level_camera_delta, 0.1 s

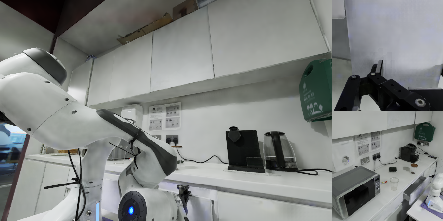R 94 228 593, 48 30 83, 13 -95 27, 88. Camera 530, 0 -26 96, 100 -2 0

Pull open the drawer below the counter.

R480521464492500508500
